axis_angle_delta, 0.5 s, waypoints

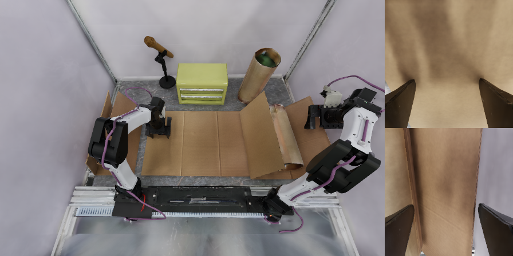R 336 -505 163, 50 1 -87, 7 -100 2, 84. L 310 241 17, 19 0 -98, 4 -100 1, 80. Camera -98 6 853, 49 7 -87, 8 -100 -3

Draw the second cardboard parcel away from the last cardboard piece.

right position: -0.7 5.6 1.7; rotation: 0.92 0.15 0.35 1.1; gripper: 5.3
left position: -0.3 0.1 -0.5; rotation: 0.19 0.93 0.30 1.1; gripper: 8.0
